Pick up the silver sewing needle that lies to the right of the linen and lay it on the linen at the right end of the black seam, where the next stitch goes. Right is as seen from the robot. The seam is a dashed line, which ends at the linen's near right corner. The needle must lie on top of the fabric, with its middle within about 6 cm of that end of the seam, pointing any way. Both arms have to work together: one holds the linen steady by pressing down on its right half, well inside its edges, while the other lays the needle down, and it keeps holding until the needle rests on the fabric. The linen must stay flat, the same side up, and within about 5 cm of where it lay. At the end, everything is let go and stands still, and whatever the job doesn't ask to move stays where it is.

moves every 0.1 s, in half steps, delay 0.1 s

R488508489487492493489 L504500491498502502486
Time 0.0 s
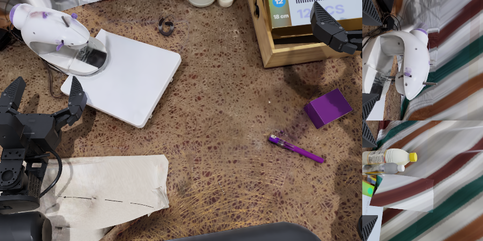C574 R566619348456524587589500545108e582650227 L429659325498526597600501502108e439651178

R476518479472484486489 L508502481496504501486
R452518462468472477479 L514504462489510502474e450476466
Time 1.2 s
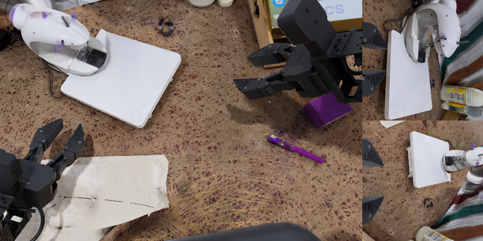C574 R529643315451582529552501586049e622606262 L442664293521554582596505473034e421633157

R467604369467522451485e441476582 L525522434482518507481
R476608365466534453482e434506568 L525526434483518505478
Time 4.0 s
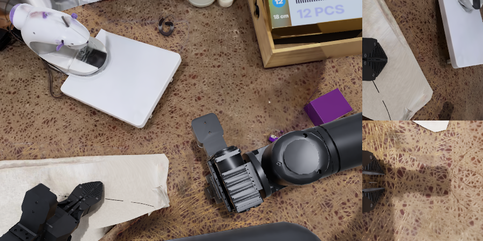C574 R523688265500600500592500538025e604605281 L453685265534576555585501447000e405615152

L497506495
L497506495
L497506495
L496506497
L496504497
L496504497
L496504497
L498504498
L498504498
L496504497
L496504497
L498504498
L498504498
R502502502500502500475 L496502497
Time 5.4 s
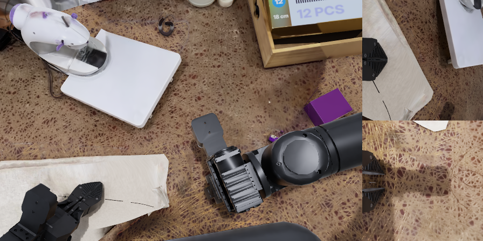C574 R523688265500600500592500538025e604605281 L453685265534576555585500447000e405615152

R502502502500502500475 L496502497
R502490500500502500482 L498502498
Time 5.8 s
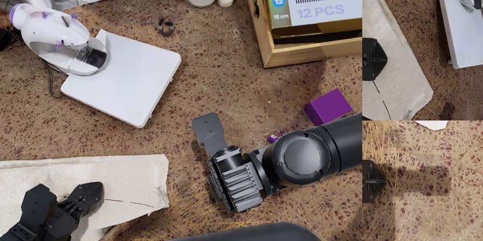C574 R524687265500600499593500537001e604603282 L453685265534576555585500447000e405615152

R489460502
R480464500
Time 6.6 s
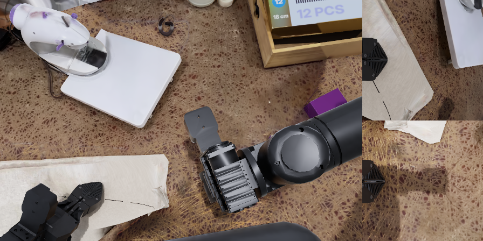C574 R520680265500600500593500537001e600598287 L453685265534576555585501447000e404614153

hold
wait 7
R476496497
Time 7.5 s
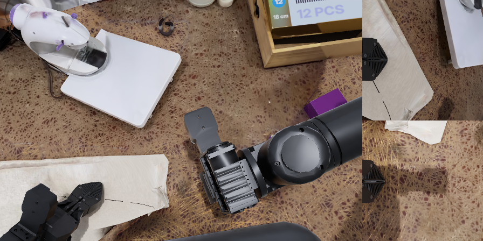C574 R520679265500600500593500537001e599598287 L453685265534576555585501447000e404614153

R450492494
R416492492e398500541
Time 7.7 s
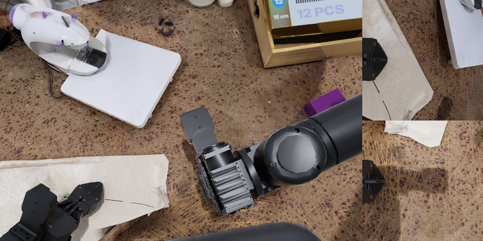C574 R517679264500600500593500537001e596599288 L453685265534576555585501447000e404614153

R396494490e373496542
R383500491
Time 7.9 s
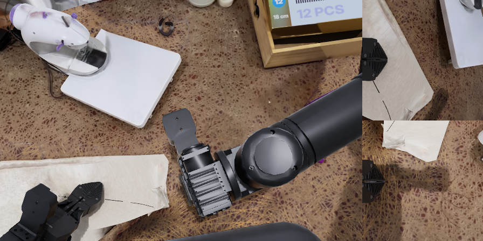C574 R508678263500600499593501537001e586599292 L453685265534576555585501447000e404614153

R380508491
R396522488
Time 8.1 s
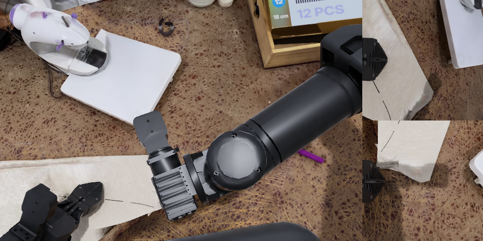C574 R496678262500600500593500537001e573600295 L453685265534576555585501447000e404614153

R416534490e402496499
R453538493e435486499
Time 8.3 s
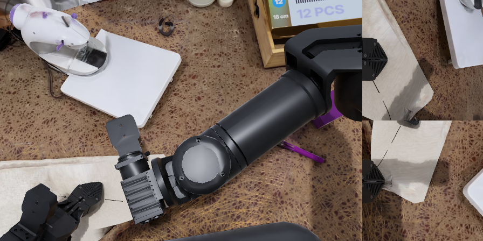C574 R486680261499600500593501538001e562601295 L453685265534576555585500447000e404614153

R479536504
R497528506
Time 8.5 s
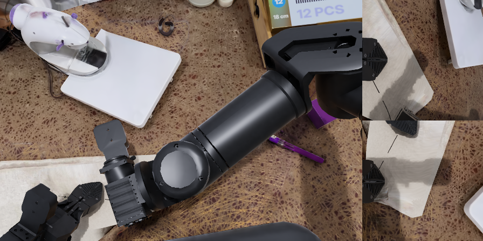C574 R481684260499600500593501538001e556600295 L453685265534576555585500447000e404614153

R502520502
R502512500e491488502
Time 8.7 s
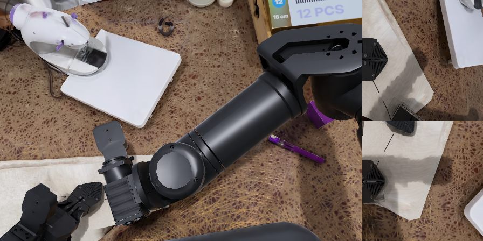C574 R481686260499600500593501537001e555600295 L453685265534576555585500447000e404614153

R502508498e489484504
R503504505
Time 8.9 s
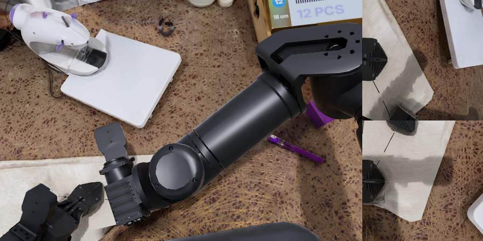C574 R481687260499600500593501537001e554599295 L453685265534576555585500447000e404614153

R504502503
hold
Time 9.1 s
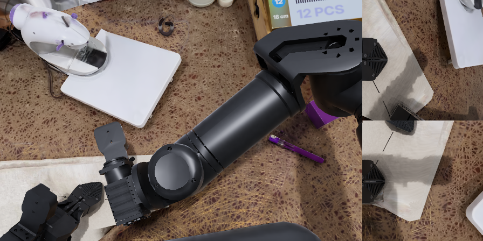C574 R481687260499600500593501537001e554598295 L453685265534576555585500447000e404614153

hold
hold
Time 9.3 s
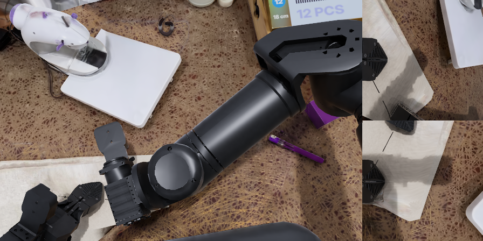C574 R481687260499600500593501537001e554598295 L453685265534576555585500447000e404614153

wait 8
R500500500500500500514
R500500500500500500512
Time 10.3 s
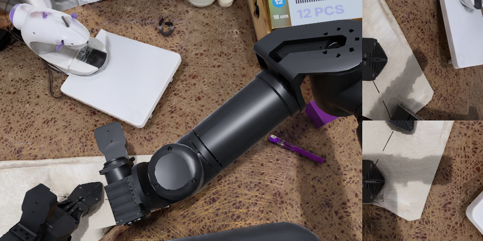C574 R481687260500600500593500537002e554598295 L453685265534576555585500447000e404614153

R500498500500500500521
R500496500500500500515
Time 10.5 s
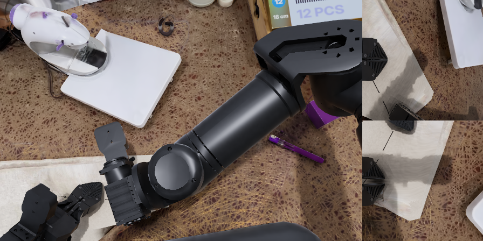C574 R481687260500600500593500537013e554598295 L453685265534576555585500447000e404614153

R502480500500500500524
R502466502500500500518e501474506
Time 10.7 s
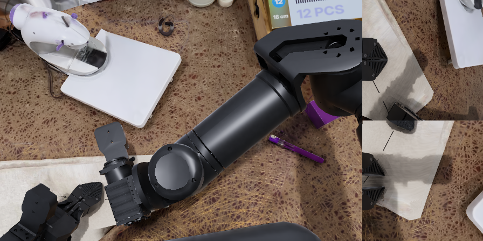C574 R482686260500600500593500538022e554598295 L453685265534576555585500447000e404614153

R513448509500500502540e518462512
R526434515502500502532
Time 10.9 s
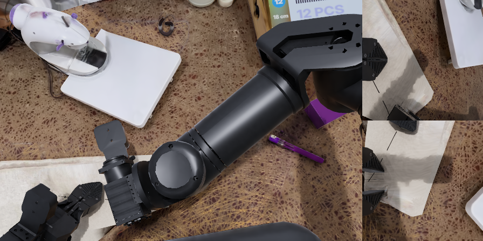C574 R483683260501600499593500538037e555595296 L453685265534576555585500447000e404614153

R549434522502500500540
R562440524502500502540
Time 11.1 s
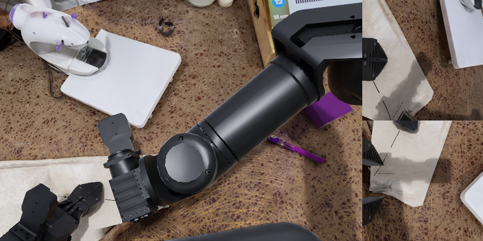C574 R487676262501600500593499538061e560591297 L453685265534576555585500447000e404614153

R557460523500500502540
R545474519500500500529
